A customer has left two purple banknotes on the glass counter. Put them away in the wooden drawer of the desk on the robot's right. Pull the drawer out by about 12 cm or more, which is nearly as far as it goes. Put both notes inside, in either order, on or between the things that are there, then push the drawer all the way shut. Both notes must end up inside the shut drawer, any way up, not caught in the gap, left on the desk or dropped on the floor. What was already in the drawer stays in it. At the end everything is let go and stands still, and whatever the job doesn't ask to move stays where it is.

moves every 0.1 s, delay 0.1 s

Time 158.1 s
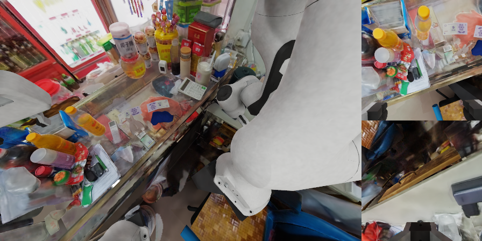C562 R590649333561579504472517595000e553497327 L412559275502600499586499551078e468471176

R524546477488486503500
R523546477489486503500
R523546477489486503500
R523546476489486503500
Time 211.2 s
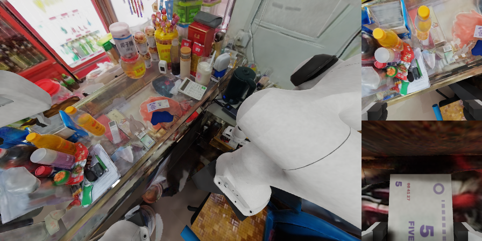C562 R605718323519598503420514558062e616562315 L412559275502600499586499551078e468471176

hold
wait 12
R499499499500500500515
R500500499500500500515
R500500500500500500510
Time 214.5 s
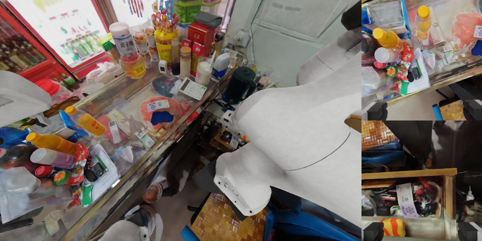C562 R584674328513599502423509564078e610519316 L412559275502600499586499551078e468471176

R456434519501510497500
R456434519501510498500
R454434520501510499500
R451435521501509500500
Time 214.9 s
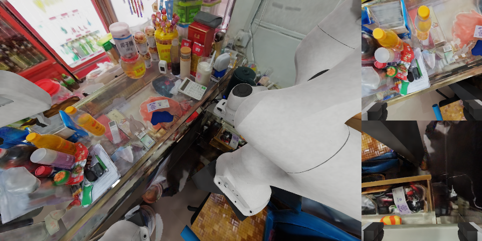C562 R571656333514599501429510570078e597503317 L412559275502600499586499551078e468471176

R448437521502509500500e435442482
R446440521502508500500e435446477
R443444521502508501500
R440447522503509501500
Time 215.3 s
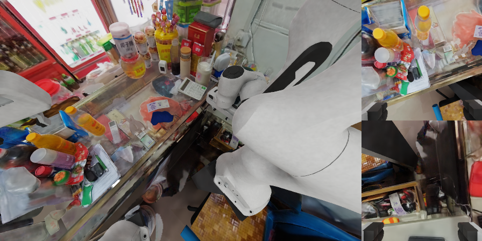C562 R556640339514599499436509576078e582488313 L412559275502600499586499551078e468471176

R444455520503508501500
R449463517503507501500
R453469515502507501500
R468479512502505501500
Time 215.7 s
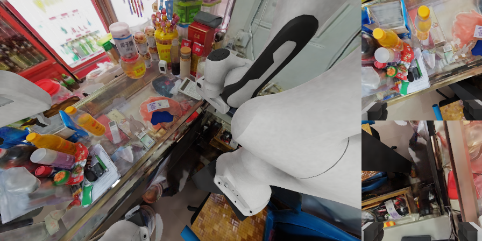C562 R539628343512599500441507581078e569479307 L412559275502600499586499551078e468471176

R467482512501505500500
R464484513501506500500
R456483515501507501500
R463486515502505501500
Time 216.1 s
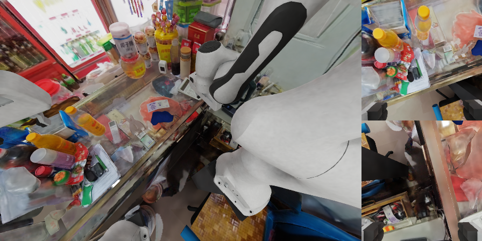C562 R530623345511599500446506584078e564476304 L412559275502600499586499551078e468471176

R460486517502505500500
R457487518502506500500
R449487519502508501500
R456489517502508501500
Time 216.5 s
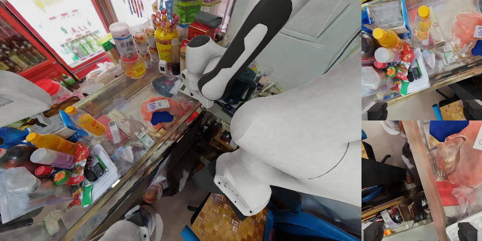C562 R520620347511599500448505585078e561476303 L412559275502600499586499551078e468471176

R453492516501508502500
R450494516501509502500
R444495517500510503500e484511519
R451497514500509503500
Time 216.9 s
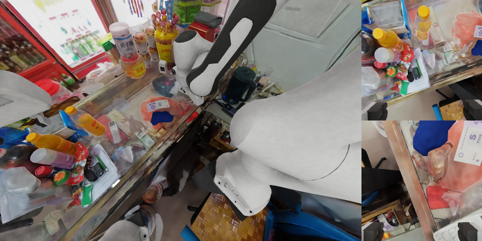C562 R510618349511599502452503588078e557476304 L412559275502600499586499551078e468471176

R449499514500509503500
R448502514500510502500
R444503515499511503500
R453504514499509503500
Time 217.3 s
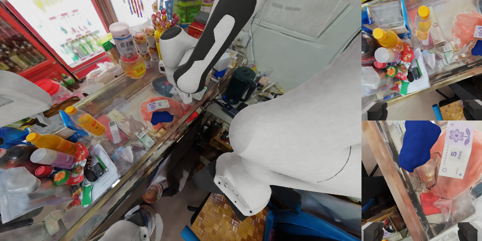C562 R498616351510599503456501590078e553477306 L412559275502600499586499551078e468471176

R451509514498509503500
R450513514499509503500
R444516514499510503500
R453515512499508502500
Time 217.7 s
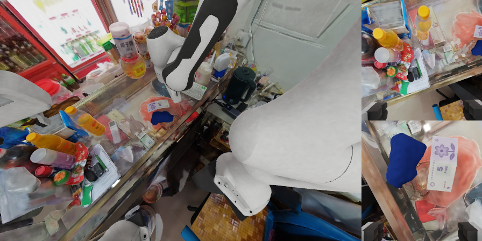C562 R487617353509600503461500592078e550481311 L412559275502600499586499551078e468471176

R456523512499507502500
R459531512499507502500
R459539513500507502500
R465534511499506501500
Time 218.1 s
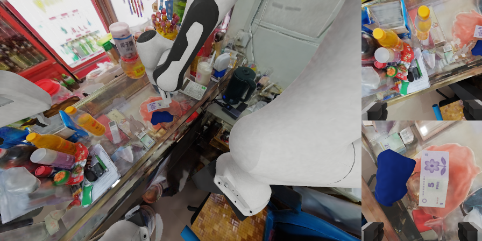C562 R478622354508600503465500594078e545486317 L412559275502600499586499551078e468471176

R470536510499505501500
R475535510500504501500
R478534510501504501500
R479531508501504501500
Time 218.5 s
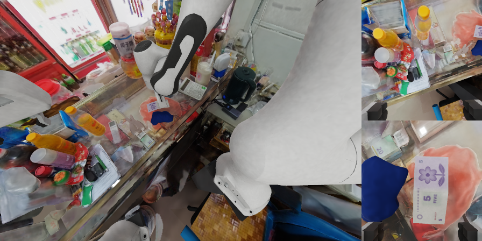C562 R473630355508600502467501594078e541494324 L412559275502600499586499551078e468471176

R479527507501504502500
R481521507501503502500
R482518507501503502500
R483517507501503502500
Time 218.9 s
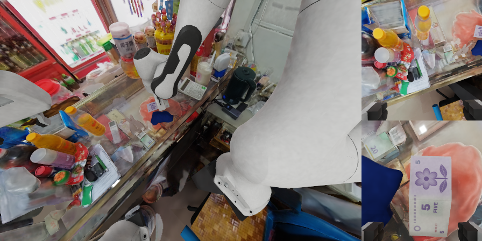C562 R471636355509600501467502594078e538499327 L412559275502600499586499551078e468471176

R484517507501503502500
R484517506501503502500
R484518506501503503500
R484516506501503503500
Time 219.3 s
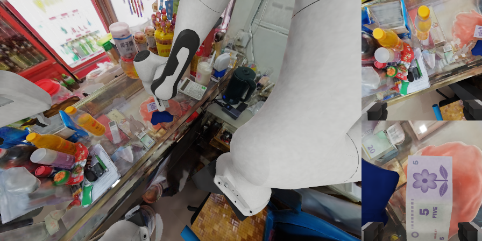C562 R470639356509600501467502594078e537501328 L412559275502600499586499551078e468471176

R484514506501503503500e486513504
R485511506501503503500e486511503
R485509505501503503500
R485507504501503503500
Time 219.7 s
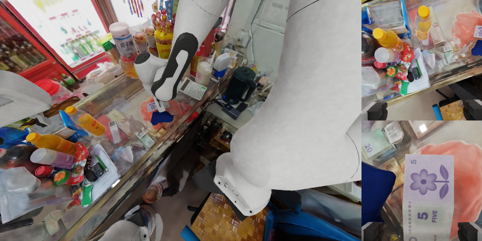C562 R470641356509600502467502594078e536502329 L412559275502600499586499551078e468471176

R485506504501504503500
R488506503500503502500
R492505502500503502500
R495503501
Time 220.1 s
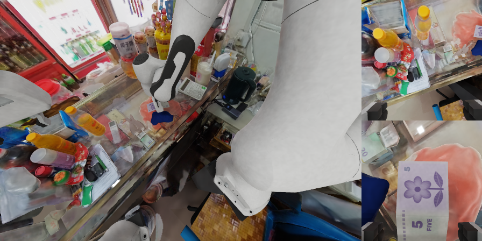C562 R467642357507600503469500595078e534503329 L412559275502600499586499551078e468471176

hold
hold
hold
R501498499
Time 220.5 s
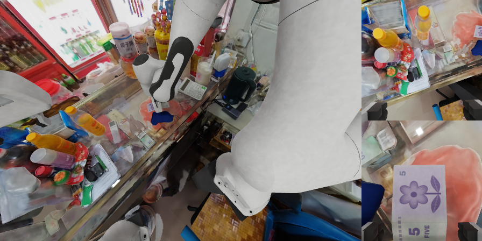C562 R466643357506600502470500596078e533505329 L412559275502600499586499551078e468471176

R501498499
R501498499
R501498499
R501498499
R501498499
R501498499
R501498499
R501498499
R501498499
R501498499
R501498499
R502499499
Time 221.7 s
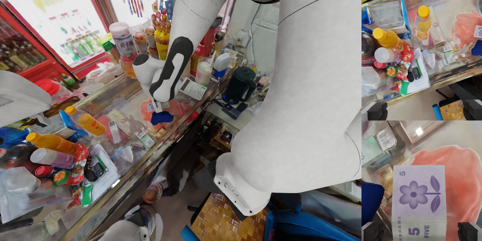C562 R466643357506600502470500596078e533505329 L412559275502600499586499551078e468471176

R501499499
hold
hold
hold
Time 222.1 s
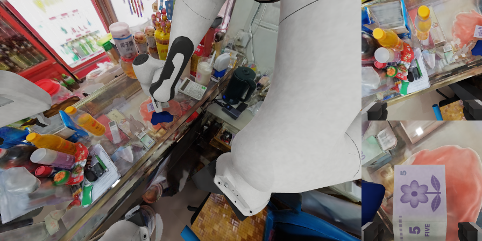C562 R466642357506600502470500595078e533504329 L412559275502600499586499551078e468471176

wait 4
R501502500
R501503500
R501505499
R501506500
R500507500
R500509501
R500510501
R500512501
R499513501
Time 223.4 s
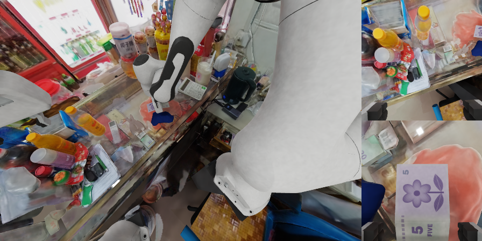C562 R467643357507600502470500595078e533504329 L412559275502600499586499551078e468471176

R499515502
R498513502
R498512503
R497510503
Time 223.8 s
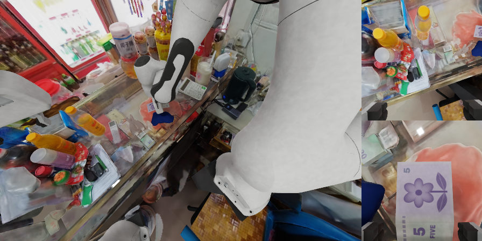C562 R467644356507600501471501596078e533505330 L412559275502600499586499551078e468471176

R497509504
R496509504
R497509504
R496509504
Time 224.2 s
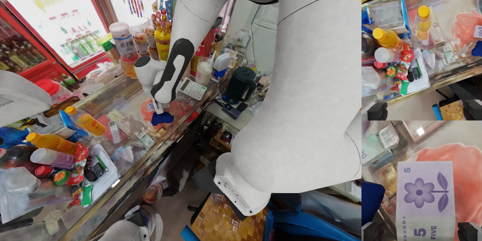C562 R467645356507600501470501595078e533505330 L412559275502600499586499551078e468471176

R497507504
R497505503
R498502502
hold
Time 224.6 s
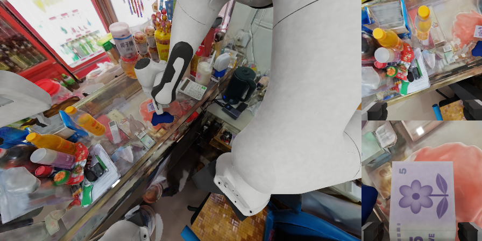C562 R467647357506600502470500595078e532507331 L412559275502600499586499551078e468471176

hold
R501498500
R501498499
R501498499
R501498499
R501498499
R501498499
R501498499
R501498499
R501498499
R501498499
R501498499
R501498499
R501498499
R501498499
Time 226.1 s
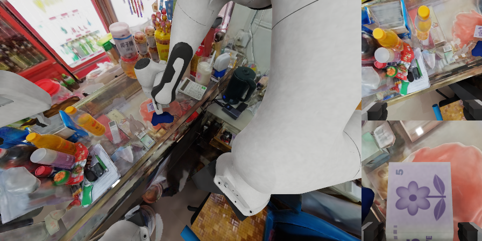C562 R466647357506600502470500595078e531508331 L412559275502600499586499551078e468471176

hold
hold
hold
hold
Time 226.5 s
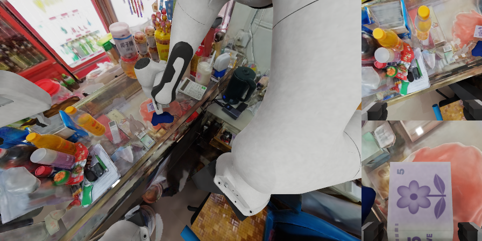C562 R466646357506600503470499595078e532507331 L412559275502600499586499551078e468471176

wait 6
R500501500499500500495
R500500500499500500495
R500500500499500500495
R500500500499500500495
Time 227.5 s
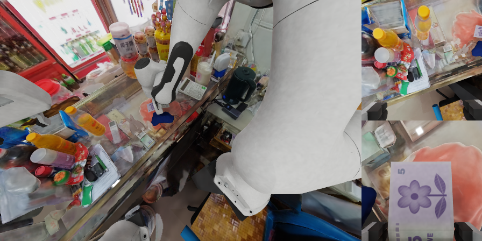C562 R467646357506600503470500595070e532507330 L412559275502600499586499551078e468471176

R500501500499500500495
R500501500499500500495
R500501500499500500495
R500501500499500500495
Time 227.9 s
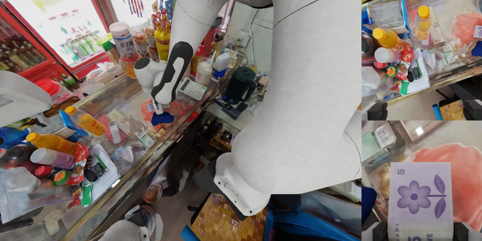C562 R466646357506600502470500595063e532507330 L412559275502600499586499551078e468471176

R501501500499500499495
R501490500499500499508
R501480500
R501460500
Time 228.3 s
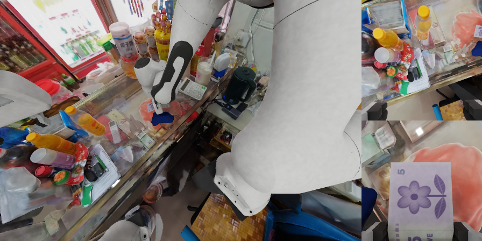C562 R466646357506600501471500596062e533506330 L412559275502600499586499551078e468471176

R504443500
R510433500
R516429498502498498500
R520441497502498498500
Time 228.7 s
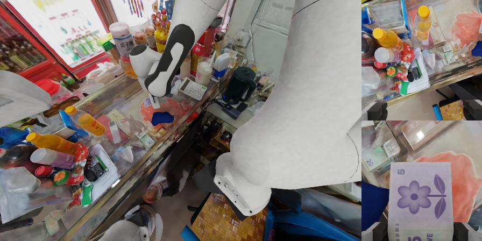C562 R465632357505600500472502596063e537499327 L412559275502600499586499551078e468471176

R521454496502498497500
R518472495502498497500
R512485496
R507493497
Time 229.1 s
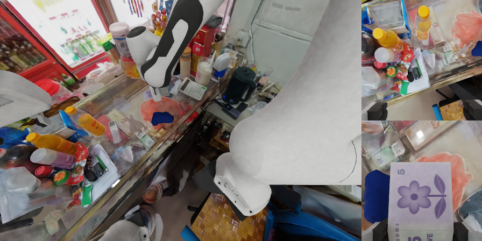C562 R469619357506600501471500596063e542489319 L412559275502600499586499551078e468471176

R504497498
R503497500
R502497501
R502497501
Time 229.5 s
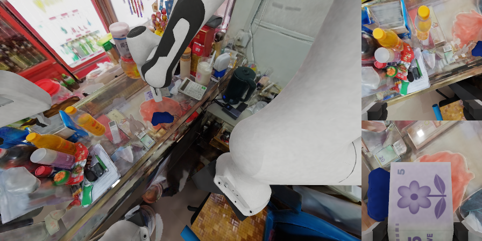C562 R470619356506600501470501596063e542488318 L412559275502600499586499551078e468471176

R502497501
R501498500
hold
hold
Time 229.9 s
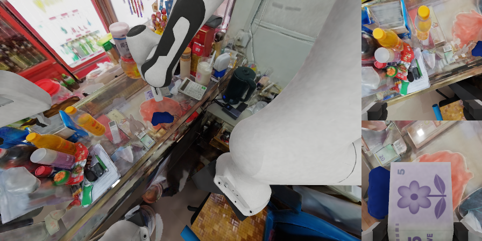C562 R470618357507600502470500595063e542487317 L412559275502600499586499551078e468471176

hold
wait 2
R511500499499499500500
R522500497499498500500
R537499495499496499500
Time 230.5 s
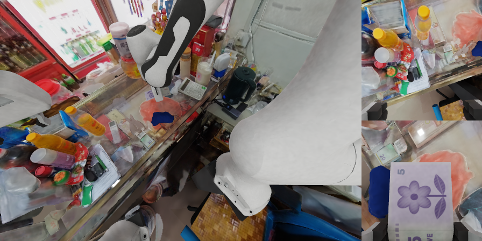C562 R471618356507600502469501595063e543486317 L412559275502600499586499551078e468471176

R546497494499495500500
R548496493499495500500
R547495492499495501500
R546495491500494502500
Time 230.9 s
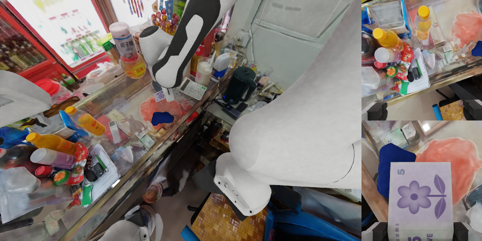C562 R485618355511599499465504594063e547483314 L412559275502600499586499551078e468471176

R545495490500494502500
R533495492500495502500
R533496492500495502500
R534498492500495502500
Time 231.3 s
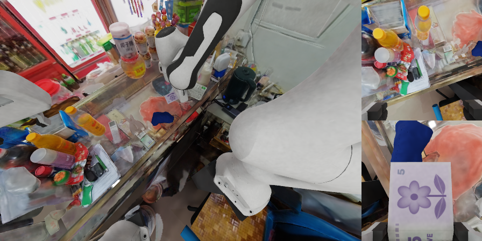C562 R499618353513599498461507592063e552479309 L412559275502600499586499551078e468471176

R539499491500494502500
R530499493501495503500
R532501493501495503500
R534503492501494503500
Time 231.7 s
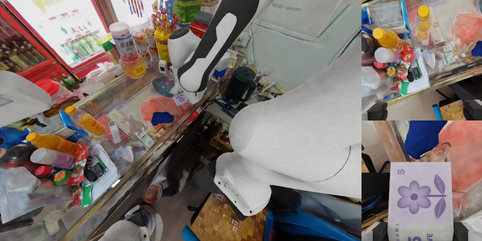C562 R510619350514599496457509590063e555477305 L412559275502600499586499551078e468471176

R539505491501493502500
R531505494501494502500
R532507494501494502500
R533509493501493502500
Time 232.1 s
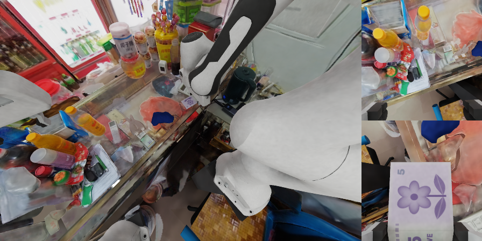C562 R521620347515599495453512587063e558475303 L412559275502600499586499551078e468471176

R538512492501492502500
R530510494501494503500
R530512493501494503500
R530515492501493503500e511506508
